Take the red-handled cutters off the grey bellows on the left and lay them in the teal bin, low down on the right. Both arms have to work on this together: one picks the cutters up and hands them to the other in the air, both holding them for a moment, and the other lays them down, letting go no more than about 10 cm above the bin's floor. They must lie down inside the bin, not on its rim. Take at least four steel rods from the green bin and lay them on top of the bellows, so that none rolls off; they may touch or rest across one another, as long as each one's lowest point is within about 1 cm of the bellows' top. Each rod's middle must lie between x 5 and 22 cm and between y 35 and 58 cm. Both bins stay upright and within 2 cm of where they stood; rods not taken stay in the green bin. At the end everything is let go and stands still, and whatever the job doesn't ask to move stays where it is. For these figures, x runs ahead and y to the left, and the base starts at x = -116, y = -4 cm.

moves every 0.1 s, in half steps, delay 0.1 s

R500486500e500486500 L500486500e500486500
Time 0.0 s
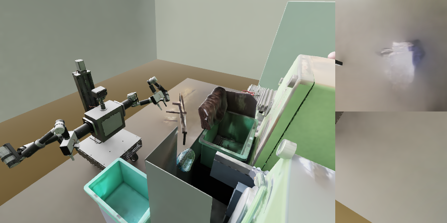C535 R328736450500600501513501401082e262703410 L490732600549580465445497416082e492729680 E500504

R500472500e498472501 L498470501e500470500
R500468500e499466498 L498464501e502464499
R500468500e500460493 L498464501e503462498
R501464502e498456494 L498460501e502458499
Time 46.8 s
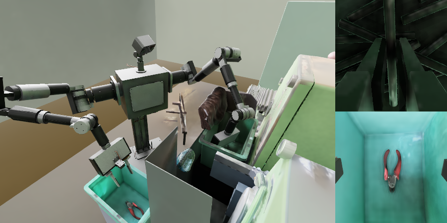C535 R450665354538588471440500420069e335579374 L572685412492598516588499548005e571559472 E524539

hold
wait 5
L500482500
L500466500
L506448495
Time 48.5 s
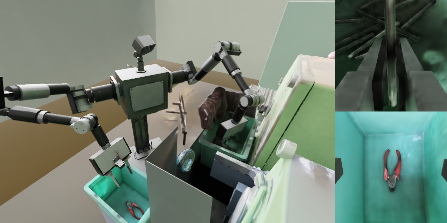C535 R450665354538588471440500420069e335579374 L576665409492598515588500548005e571552478 E524539

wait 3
L500480500
L500460500
L502426503
L505400506499502498496
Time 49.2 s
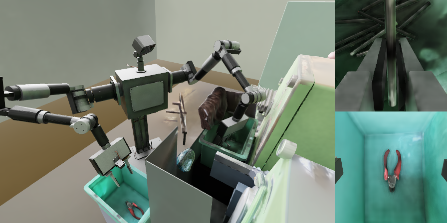C535 R450665354538588471440500420069e335579374 L576659410492598516588499548005e571550480 E524539

L518382519497510500496
L526378533496516501496
L534376542494516499496
L536380548494518499496
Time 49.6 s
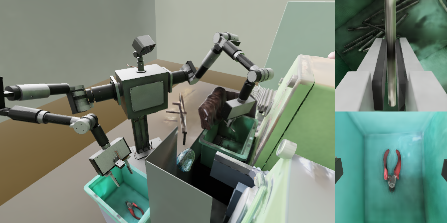C535 R450665354538588471440500420069e335579374 L580635415493599515592500540005e571542490 E524539

L541384551496520501496
L544392555496522501496
L551414564494522499496
L559430573494524499496
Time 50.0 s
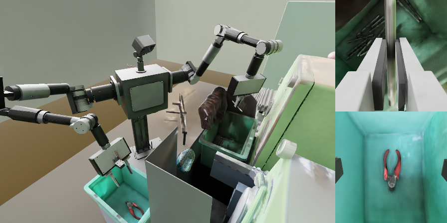C535 R450665354538588471440500420069e335579374 L589612427495599514597501525005e575535504 E524539

L568454584496526501496
L575472591496526501496
L580486600496526501496
L583494603494528502496
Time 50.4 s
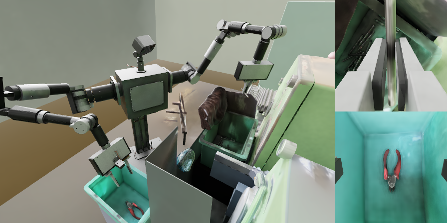C535 R450665354538588471440500420069e334579374 L604604445498599511600502504005e583532523 E524539

L583498603494528502496
L584498602493528501496
L586504598493528501496
L588508594496526501496
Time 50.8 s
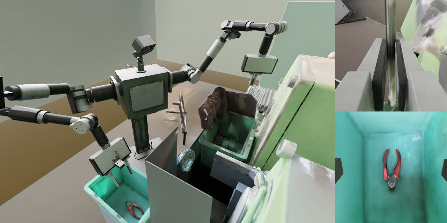C535 R450665354538588471440500420069e334579374 L622603467500600508598501481005e596536545 E524539

L589522579496524501496e549542574
L594534569494522502496
L599550556496522501496
L602562544496520501496
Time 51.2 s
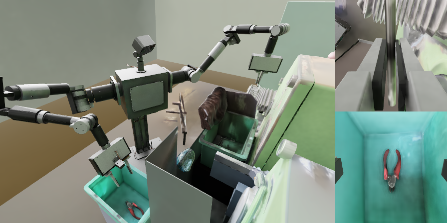C535 R450665354538588471440500420069e334579374 L642610484501600505593501463005e606546560 E524539

L601570537497518503496
L604574534497518503496
L593570530498516501496
L584564528498514501496
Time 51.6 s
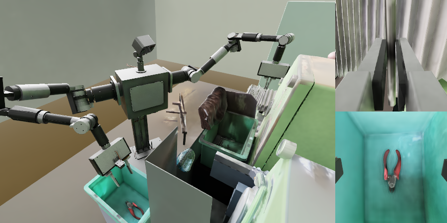C535 R450665354538588471440500420069e335579374 L664624492501600503586500449005e617558565 E524539

L559552519498510501496
L538542513498504501496
L521534507
L511532504500502500496
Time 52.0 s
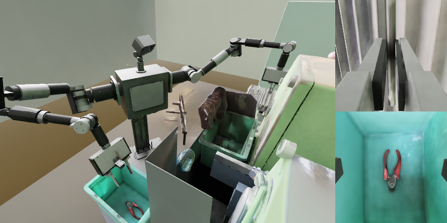C535 R450665354538588471440500420069e335579374 L676635496501600501583500444005e623565566 E524539

L504530502
L501530502
L500516500
hold
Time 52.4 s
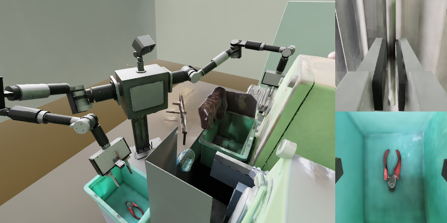C535 R450665354538588471440500420069e335579374 L677640496501600502582500443005e624568567 E524539

hold
hold
L500500500500500500514
L500500500500500500511
hold
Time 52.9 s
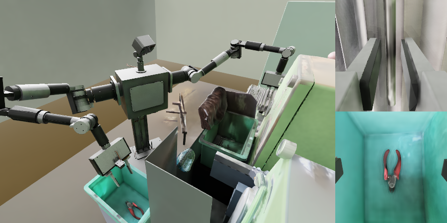C535 R450665354538588471440500420069e335579374 L677641497501600502582500443014e624568567 E524539

hold
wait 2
L500478500
L499458498
L475440492
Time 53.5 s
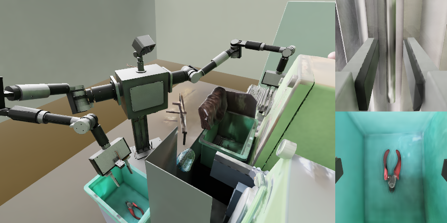C535 R450665354538588471440500420069e335579374 L677639497501600502582500443016e623567566 E524539

L453430486500504500500
L423424474498508501500
L401424466498510501500
L392424464499512498500
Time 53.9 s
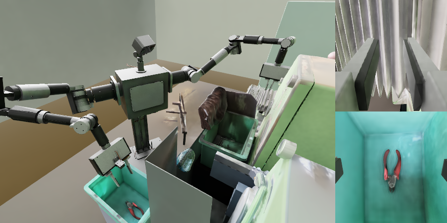C535 R450665354538588471440500420069e335579374 L662622491500600502580501440016e617558566 E524539

L390424465499512498500
L393430455500514500500
L397440444500514500500
L404458428498518501540
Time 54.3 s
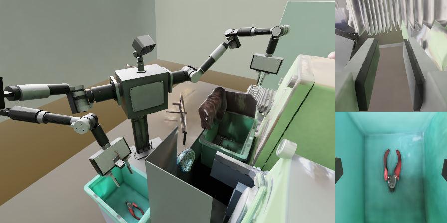C535 R450665354538588471440500420069e335579374 L641609483500600500575500433016e610550564 E524539

L408470417498522501540
L413486403500524503540
L417496390500528503526
L421500389501528502507
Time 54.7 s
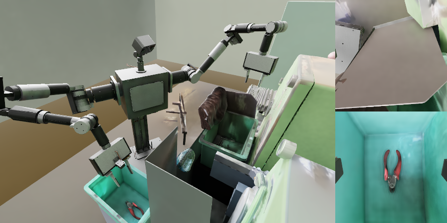C535 R450665354538588471440500420069e335579374 L621603465498600499563501422078e603542550 E524539

L419502386501528502500
L419504386498528501500
L419504386498528501500
L426524398500530503500
